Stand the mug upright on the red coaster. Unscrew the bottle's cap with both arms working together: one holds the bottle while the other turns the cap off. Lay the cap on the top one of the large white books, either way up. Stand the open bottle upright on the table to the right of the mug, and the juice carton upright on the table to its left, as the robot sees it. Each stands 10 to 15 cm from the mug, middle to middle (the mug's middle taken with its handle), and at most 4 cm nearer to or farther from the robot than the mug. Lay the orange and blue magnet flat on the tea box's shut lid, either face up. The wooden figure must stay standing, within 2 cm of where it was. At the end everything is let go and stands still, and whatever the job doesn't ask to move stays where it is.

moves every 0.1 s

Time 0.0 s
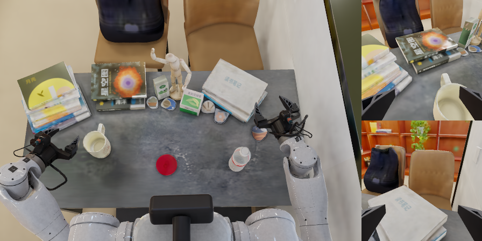C570 R570769369474526593596499527089e590747230 L391771339531558575593498463090e419759233

L506501499500501500500
L512502498501503500500
L516503497501504499500e496495486
L512502498500503499500e490492483
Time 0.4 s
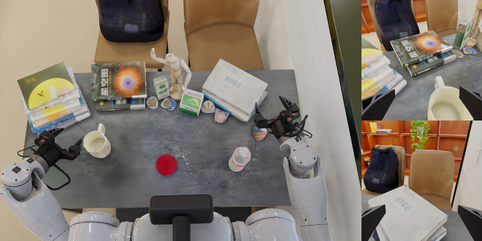C570 R570769369474526593596499527089e590747230 L395771339534557575592498460090e419759231

L510504496499503500500
L513503496500503500500
L516503497501504500500e495494487
L516503497501504499500e493492485
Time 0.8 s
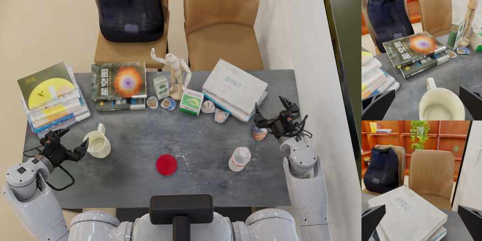C570 R570769369474526593596499527089e590747230 L401772339538556574590498456090e418757226

L511504496499503500500
L511503497500503500500
L514502497501503500500
L516502497501504499500e496494490
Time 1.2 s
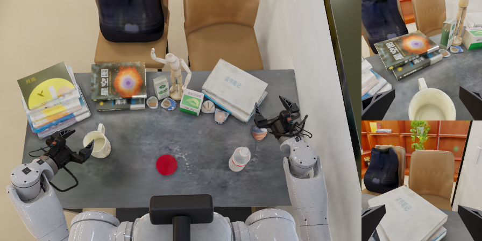C570 R570769369474526593596499527089e590747230 L406773338541555573588498452090e417756224

L516502497501504499500e494493490
L511504496499503500500
L512503497500503500500
L513502498501503500500
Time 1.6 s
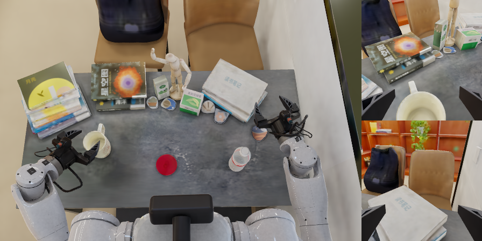C570 R570769369474526593596499527089e590747230 L410774337544555571586498449090e416754221

L515502497501503499500
L515502497501504499500e497496494
L512502498500503499500e495495494
L511503497500503500500
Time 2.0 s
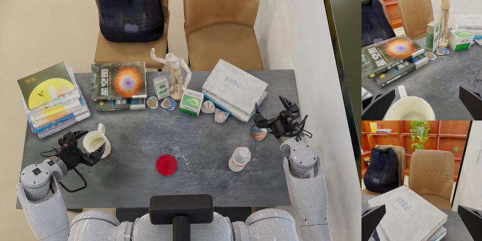C570 R570769369474526593596499527089e590747230 L416775336548554570583498444090e416753219

L514502497501503500500
L516502497501504499500
L516503497500504499500
L512502498
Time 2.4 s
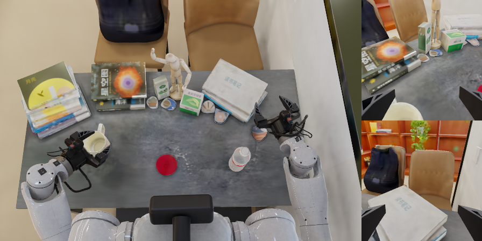C570 R570769369474526593596499527089e590747230 L421775336551553568581498441090e417753218

L512502497501503499500
L513503497501503499500
L515504497500503499500e498497496
L515503497500504500500e497497496
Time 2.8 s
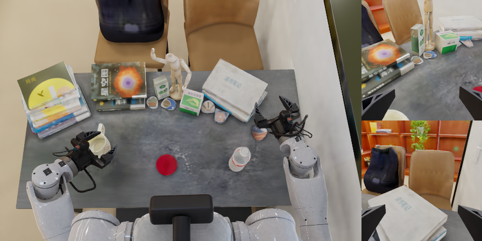C570 R570769369474526593596499527089e590747230 L426776335554551567578498438090e418753218

L512502497500503500500
L512501497501503500500
L513502497501503500500
L514503497500503499500
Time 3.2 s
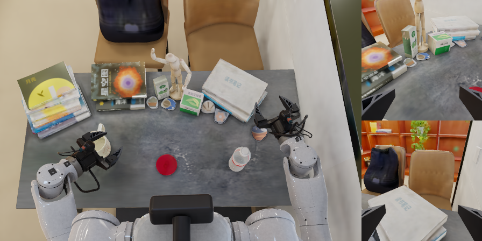C570 R570769369474526593596499527089e590747230 L432777334558550564575498434090e418753217

L515503497500504499500
L512502498501503500500
L512502498501503500500
L513503497501503499500
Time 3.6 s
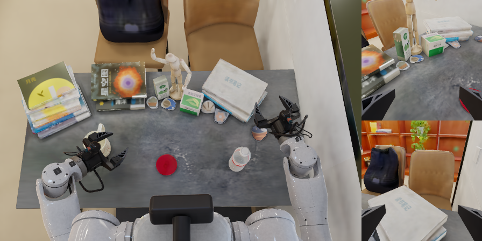C570 R570769369474526593596499527089e590747230 L437777333561549562572498430090e418753217

L515503497500503499500
L515503497500503500500
L511502498501503500500
L511502498501503499500
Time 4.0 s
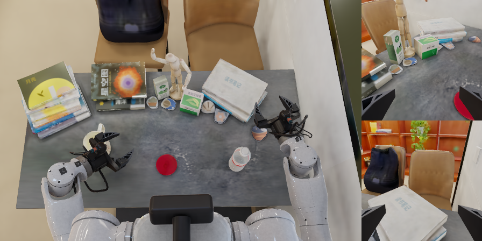C570 R570769369474526593596499527089e590747230 L443778333564548560568499427090e419753217

L513503497500503499500
L515503497500503499500
L515503497501503499500
L512502498501503500500
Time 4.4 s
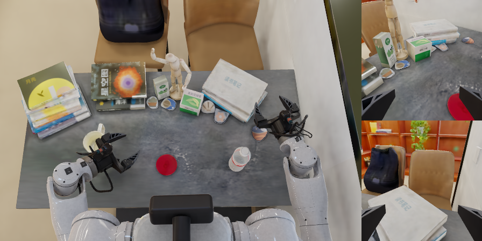C570 R570769369474526593596499527089e590747230 L448779332568547557565498424090e420754217

L511502498500503500500
L513501498500503500500
L515501498501504500500
L515502498501504499500
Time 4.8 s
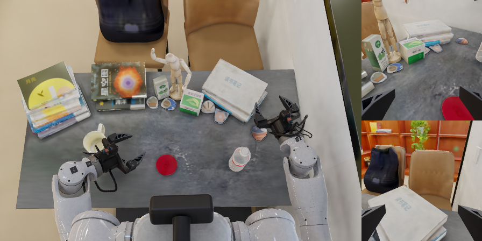C570 R570769369474526593596499527089e590747230 L454780331571546554561498421090e420754217

L511502499
R501498496500500500473 L511503499500502500500
R501497491500500500473 L513502498501503500500
R501496489501500500485 L515501498501504499500
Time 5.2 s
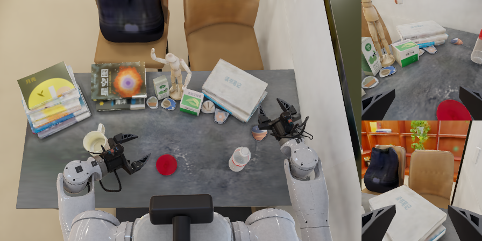C570 R571768367474525593596499527064e590747228 L459781330573545551558498419090e421754218

R501496489 L515502498501503499500
R501497491 L511502498501502499500
R502496490 L511502498500503499500
R502495488 L513503498500503500500
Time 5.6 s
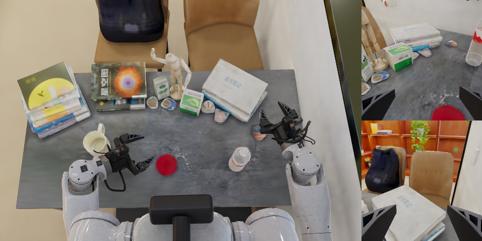C570 R571766363474525593596499527063e590745224 L464781330576544549555498416090e421755219

R502495486 L514503498500503500500
R502495486501500501500 L514502498501504499500
R501496489 L511501499501503499500
R502496489 L511503498500503500500
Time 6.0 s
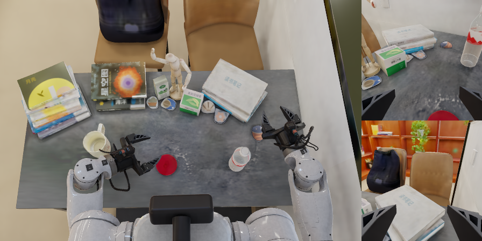C570 R572765358474524593596499527063e589743219 L469782329578543545551498414090e422756220

R502495487 L513503498500503500500
R502495486501500500500 L515502498500503499500
R502495486 L514502498501503499500
R502496488 L511502498
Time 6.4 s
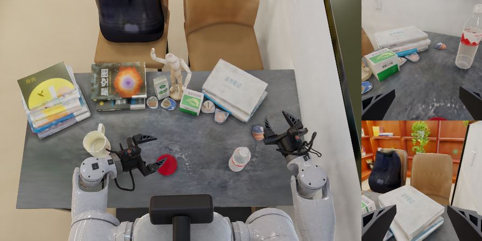C570 R573763353473523593596499528063e587741213 L475783328580542542547499412090e422756221

R501496488501501501500 L511502498500503499500
R500496487 L514502498500504499500
R500497486 L515503498501503499500
R501495486 L514503498501503499500
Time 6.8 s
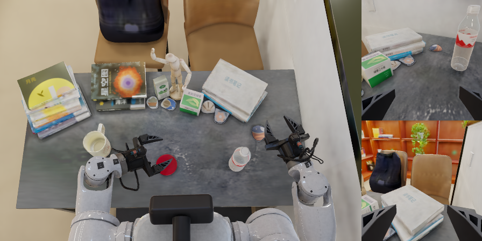C570 R573761348474522594596500527063e585739209 L479783327582541539544499410090e423757222

R501496488 L511502498
R500497488 L511501499500503500500
R498497486501500500500 L514502498500504499500
R498497485 L515503498501504499500
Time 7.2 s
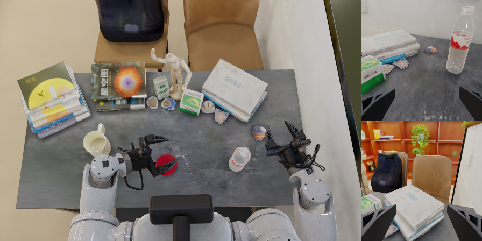C570 R573760342474522594596500527063e582736203 L485784327585540535539498408090e423758224

R499498486 L514503498501503499500
R499498489501500501500 L512502498
R498498488 L512502499500503500500
R496499486 L513502498500504499500
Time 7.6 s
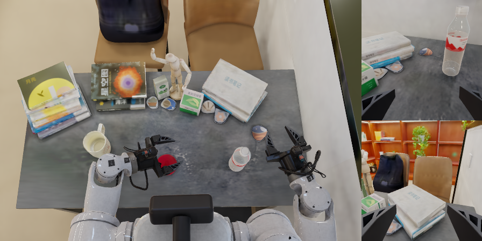C570 R572759337473521594596500527063e579733199 L490785326587539532535499406090e425759226

R496498486 L514502498500503499500
R496498486500501500500 L515502497500503499500
R497499489 L512501498
R495500489 L511502499501503500500
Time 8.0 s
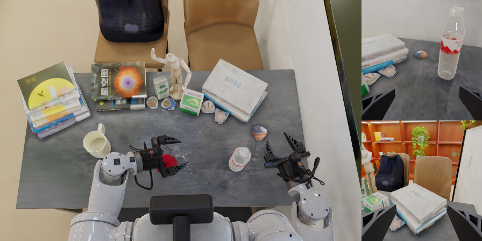C570 R571759332474520594596500526063e575730194 L495786325588538528531498405090e426760228

R494500488 L513502499501504499500
R493500487501501500500 L515502498500504499500
R493500487 L515502498500503499500
R493501489 L512502498
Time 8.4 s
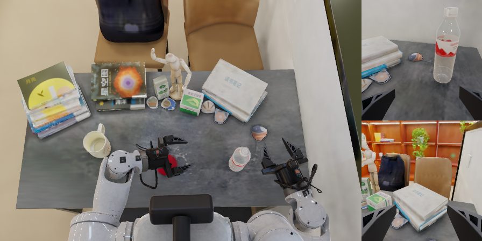C570 R569758328475519595597499525063e571727190 L500786324590536525527499404090e427761230

R492502490 L512502498501503499500
R491502489 L513502498501504499500
R490503488 L514502498500503499500
R490503488500501501500 L515502498500503499500
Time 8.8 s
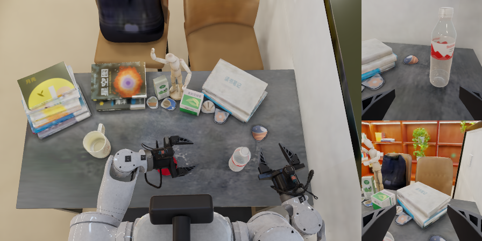C570 R565759323475519595597499525063e567723187 L506787324591535521523499403090e428762232

R492502490 L513502498
R492502491 L512501499500503500500
R490503491 L513502498500504499500
R489504490 L515502498501504499500
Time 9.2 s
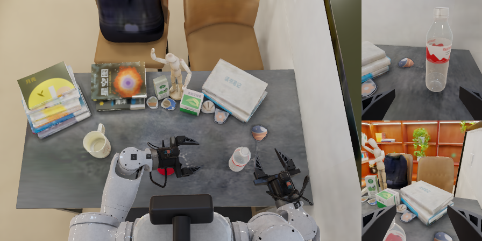C570 R562760319476519595597500525063e564720185 L510788323592534517519499402090e430762235

R489503491500501500500 L515502498501503499500
R491503492 L512501499
R492503493 L510502499500502499500
R492503494 L510502498500503499500
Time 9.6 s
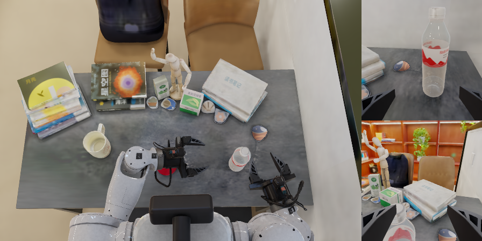C570 R558761316476519595597499524063e560717182 L516789322593533514515499401090e432763237

R492502494500501501500 L510501498
R493502495 L510500499500502500500
R494502495 L509501499500502500500
R495502495 L507501499501502499500
